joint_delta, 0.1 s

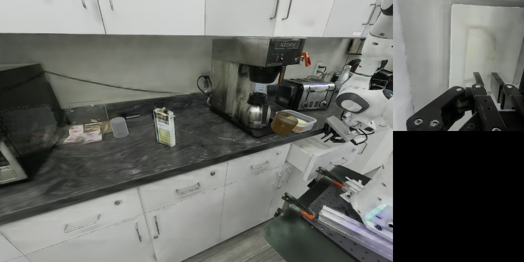R joints -44 26 -7 -136 115 163 -62, 401 301 135, 18 44 -88, 15 87 46, 18. Camera -636 45 619, 47 74 -48, 84 -54 -1

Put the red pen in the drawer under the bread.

R476365493406255494684508
